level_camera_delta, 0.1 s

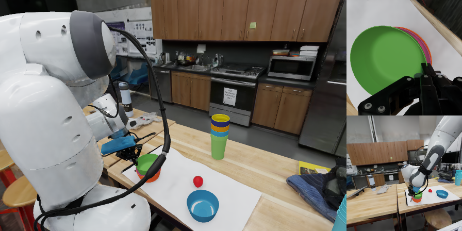R -198 558 676, 28 96 -1, -96 28 -2, 2. Camera 647, -2 43 90, 100 4 0

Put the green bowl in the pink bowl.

R499514504501500502498
